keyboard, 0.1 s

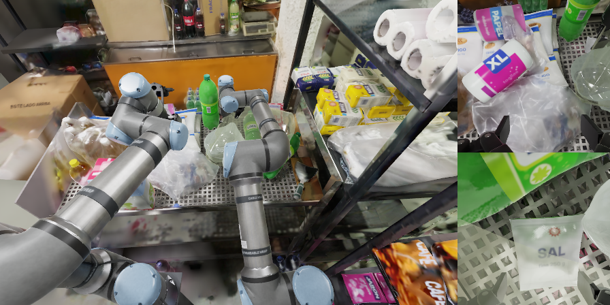R -22 896 958, 0 100 0, -42 0 -91, 87. L -266 617 668, 0 91 42, 100 0 -1, 87. Camera 940, -1 76 65, 100 2 0

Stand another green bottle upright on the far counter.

R> d3 r5 w1 q2 l1 x1
